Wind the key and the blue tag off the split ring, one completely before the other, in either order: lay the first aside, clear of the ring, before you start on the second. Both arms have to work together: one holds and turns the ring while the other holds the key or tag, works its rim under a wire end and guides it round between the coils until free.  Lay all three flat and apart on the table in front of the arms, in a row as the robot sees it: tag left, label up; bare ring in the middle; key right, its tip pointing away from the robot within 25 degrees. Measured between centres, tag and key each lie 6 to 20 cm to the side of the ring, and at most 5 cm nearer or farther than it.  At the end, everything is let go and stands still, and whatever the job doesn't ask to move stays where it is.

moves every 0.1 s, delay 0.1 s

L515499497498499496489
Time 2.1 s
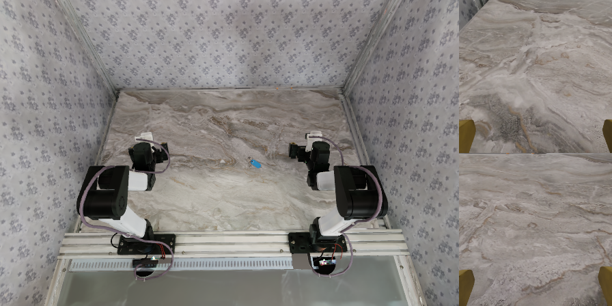C560 R576724393501546589600498500093 L413724390478546586598506521093

L530498495496499492489
L540496493495497488494
L541488494497495487488
L537484496498491486488
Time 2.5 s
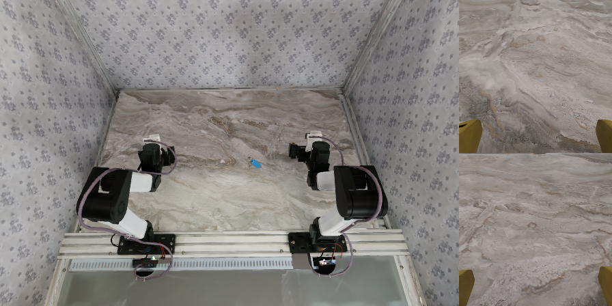C560 R576724393501546589600498500093 L424727387485553583598501517080

L535484496497490485494
L535487495496490485488
L535488495495490485489
L536488494495490485494
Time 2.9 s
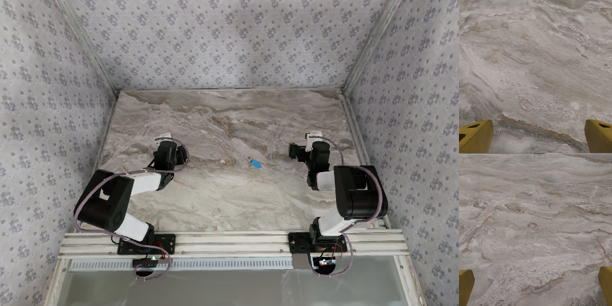C560 R576724393501546589600498500093 L438726385491559580597488520064

L536488494495490485489
L536489493495489485489
L536492493494489485494
L537495493493490485490
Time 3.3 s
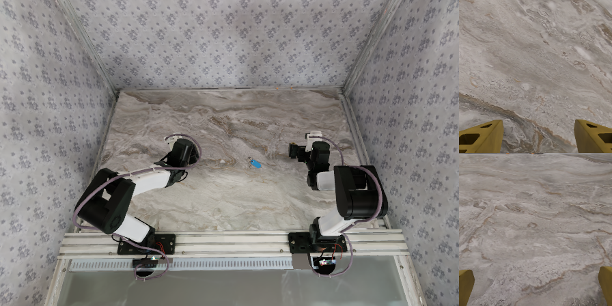C560 R576724393501546589600498500093 L453723383498564576594474524050

L537499493492490485490
L536501493492491486494
L538501493492491485491
L540501493492491485491
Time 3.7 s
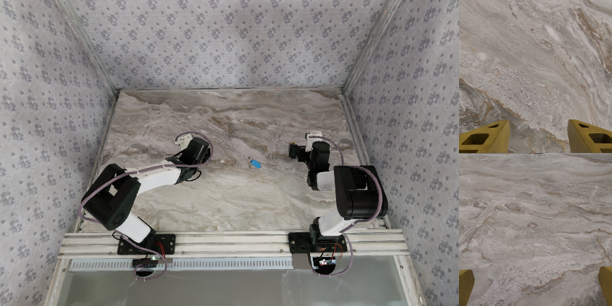C560 R576724393501546589600498500093 L467723381505569572587462531039

L539500493492492485495
L541501493491493484492
L542502493491493483493
L539503493491494484500
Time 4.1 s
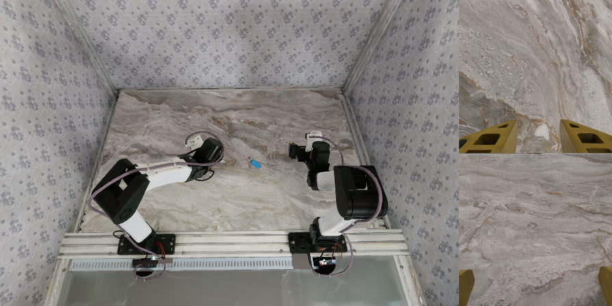C560 R576724393501546589600498500093 L480724379512573568579451538027

L540504492491494483494
L542505492490494482494
L538504494492495484500
L538504495492495484500
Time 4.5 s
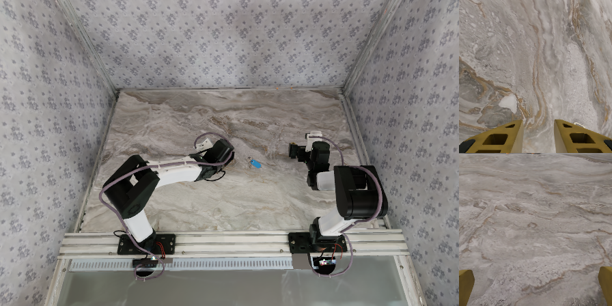C560 R576724393501546589600498500093 L492726377522575562568443545020

L536503497493495484500
L537500499494495483500
L531497501497496486500
L528495503498497486495
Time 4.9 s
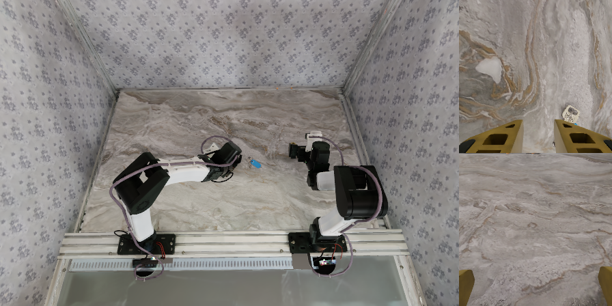C560 R576724393501546589600498500093 L501730374528577557559440553020

L526495504499497487495
L526495505499498488500
L525495504499498489500
L523493505500498490500
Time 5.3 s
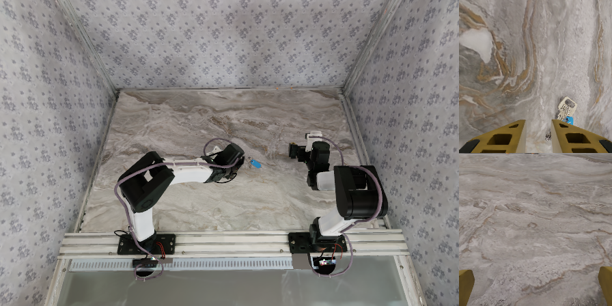C560 R576724393501546589600498500093 L505732373533577554553437557016

L522493505500498490500
L521493505500499491500
L521494505500499491500
L519493505501499492500
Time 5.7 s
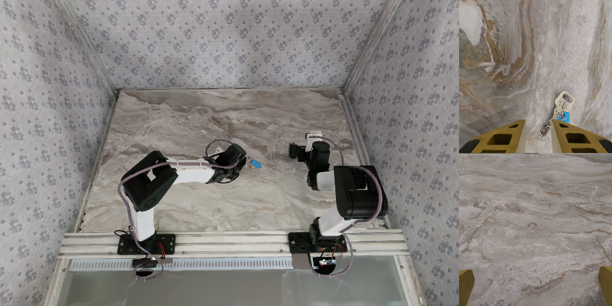C560 R576724393501546589600498500093 L508733373537576553548435559016

L517492505502499494500
L514491505502500495500
L513491506502500496500
L512491506502500496500
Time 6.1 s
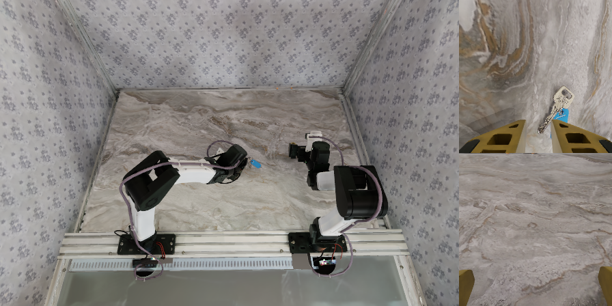C560 R576724393501546589600498500093 L510733372539576553546435560016

L511491506502500496500
L509493505502500497500
L506497502
L503499501
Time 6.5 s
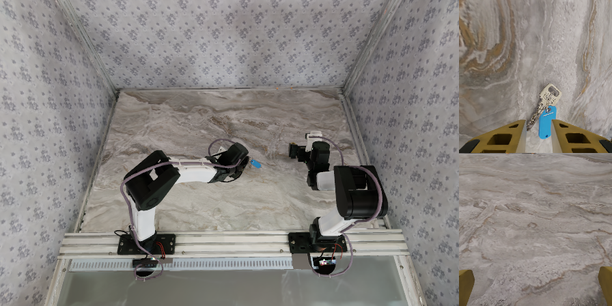C560 R576724393501546589600498500093 L512731374541574554544432559016

hold
hold
hold
L502501504
L505502507500501500500
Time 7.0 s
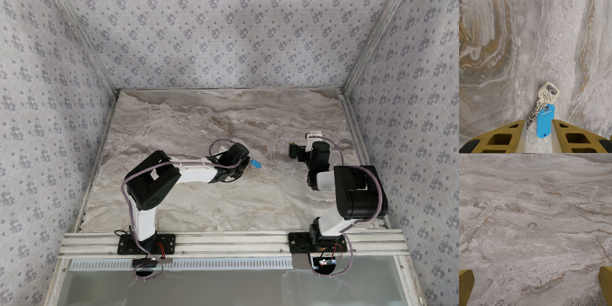C560 R576724393501546589600498500093 L513731374541573554544432559016

L504503506
L503505506
L502506505
L502504504
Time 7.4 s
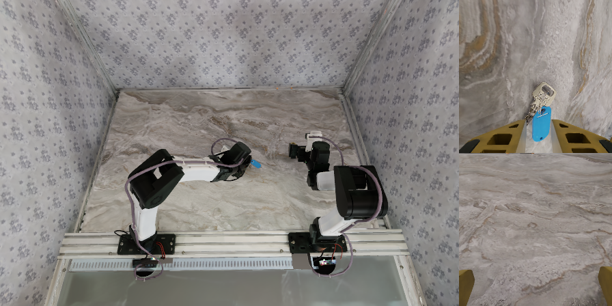C560 R576724393501546589600498500093 L515732375542573554544432559016

L502504504
L502504505
L502505506
L501506506
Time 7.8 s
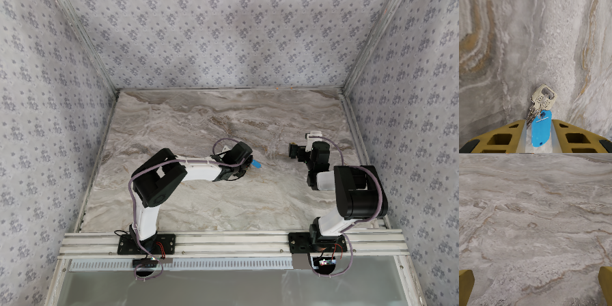C560 R576724393501546589600498500093 L516734376542573554544432559016

L500504505
L499502504
L498500504
L497500503
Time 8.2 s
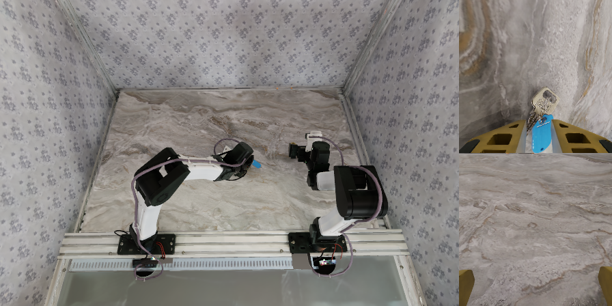C560 R576724393501546589600498500093 L517735377542573553544432559016

L497500503
L497501503
L497501503
L497501503
L498501502
hold
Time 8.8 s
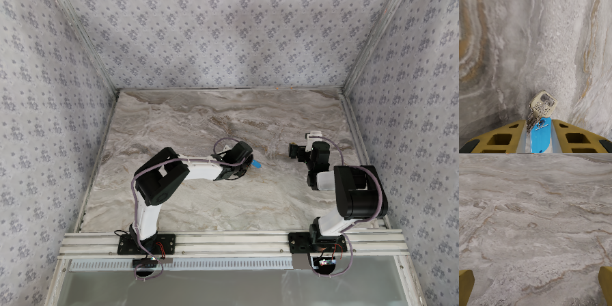C560 R576724393501546589600498500093 L517735377542573554544432558016

hold
hold
L500501502
L500501504
L500500505500500500494
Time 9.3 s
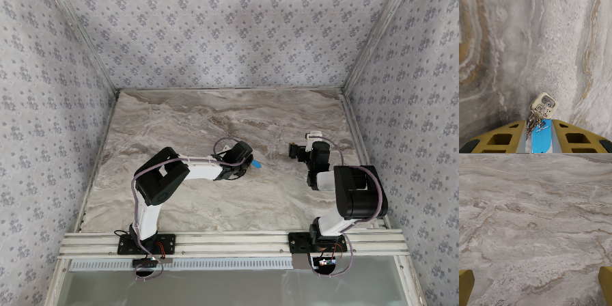C560 R576724393501546589600498500093 L516735378542573553545432558016

L501499504500500500494
L502498503
L502497501
L501499500500500500490
